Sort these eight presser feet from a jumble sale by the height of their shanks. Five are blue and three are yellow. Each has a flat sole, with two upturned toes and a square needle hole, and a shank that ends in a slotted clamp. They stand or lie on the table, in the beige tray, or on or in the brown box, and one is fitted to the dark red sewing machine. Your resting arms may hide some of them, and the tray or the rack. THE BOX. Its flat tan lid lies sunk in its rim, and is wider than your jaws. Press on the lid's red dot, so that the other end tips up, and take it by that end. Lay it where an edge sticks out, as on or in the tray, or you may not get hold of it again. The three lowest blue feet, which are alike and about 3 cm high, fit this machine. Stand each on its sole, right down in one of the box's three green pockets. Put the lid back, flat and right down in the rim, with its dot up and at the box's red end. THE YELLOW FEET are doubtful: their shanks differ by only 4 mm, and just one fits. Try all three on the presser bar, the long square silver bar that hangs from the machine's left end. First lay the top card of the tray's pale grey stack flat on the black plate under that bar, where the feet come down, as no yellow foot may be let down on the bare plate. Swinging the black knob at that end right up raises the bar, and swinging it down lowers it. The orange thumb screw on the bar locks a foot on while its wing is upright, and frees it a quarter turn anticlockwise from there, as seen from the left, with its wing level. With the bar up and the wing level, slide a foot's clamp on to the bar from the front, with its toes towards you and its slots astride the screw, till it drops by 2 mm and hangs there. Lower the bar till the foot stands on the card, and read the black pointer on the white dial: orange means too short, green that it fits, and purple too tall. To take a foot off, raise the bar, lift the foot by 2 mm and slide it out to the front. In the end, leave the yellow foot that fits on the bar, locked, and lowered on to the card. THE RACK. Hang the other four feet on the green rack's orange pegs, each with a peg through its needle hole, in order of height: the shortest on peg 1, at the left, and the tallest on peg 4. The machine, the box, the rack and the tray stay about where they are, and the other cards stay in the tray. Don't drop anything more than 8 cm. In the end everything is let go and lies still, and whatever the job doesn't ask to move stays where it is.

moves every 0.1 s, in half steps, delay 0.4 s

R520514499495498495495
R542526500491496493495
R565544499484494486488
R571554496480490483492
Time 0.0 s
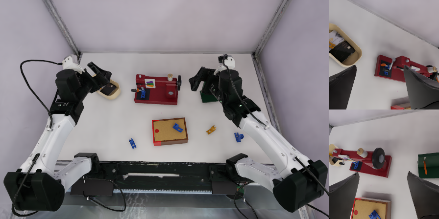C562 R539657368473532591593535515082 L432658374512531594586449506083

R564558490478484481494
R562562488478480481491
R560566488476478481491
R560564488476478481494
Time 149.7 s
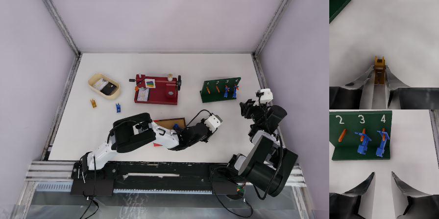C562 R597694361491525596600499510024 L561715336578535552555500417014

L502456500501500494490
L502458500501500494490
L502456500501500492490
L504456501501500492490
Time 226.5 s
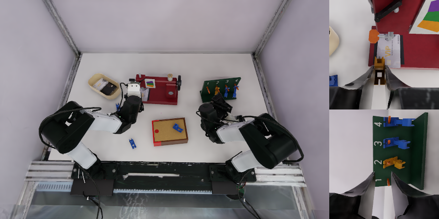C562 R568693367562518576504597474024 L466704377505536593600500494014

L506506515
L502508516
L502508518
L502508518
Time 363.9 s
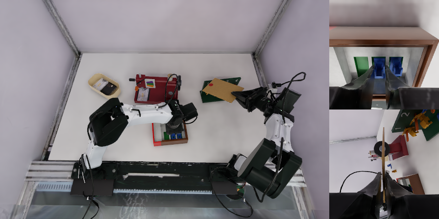C562 R576671358451532581524594477003 L510716332498596529599499510014

hold
L500498500502502500514
L500498500502502500508
L500498500502502500507
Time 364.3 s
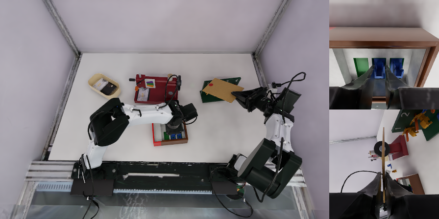C562 R576671358451532581524594477003 L510717332498596529599499510014

hold
hold
hold
hold
L498488502
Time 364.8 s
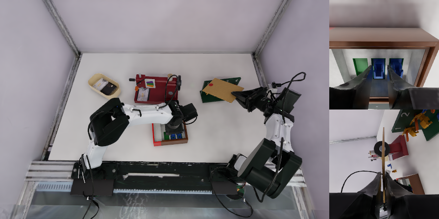C562 R576671358451532581524594477003 L510717332499596529599499510022

L498480502
L498470502
L498462502
L502452502
L507444505
L499418508503498494500
L489398507503498494500
L463392505503498494500
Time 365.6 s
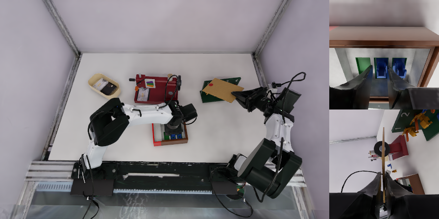C562 R576671358451532581524594477003 L508717331496596528600501510022

L443398502503498494500
L425416504
L405444513
L398466521499494504500
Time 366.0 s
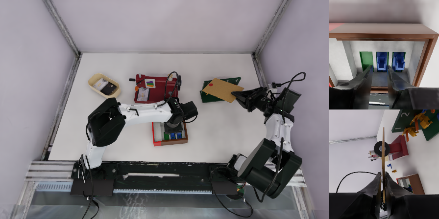C562 R576671358451532581524594477003 L508709331497596528600500509022

L402476523499496504500
L405478528500496502506
L411478532500498500506
L414480537500498498505
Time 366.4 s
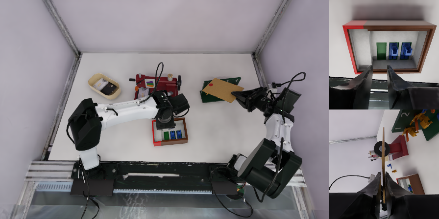C562 R576671358451532581524594477003 L497698332499596530599498510022

L418484539
L422488540
L428490541501502494500
L430494543501502494506
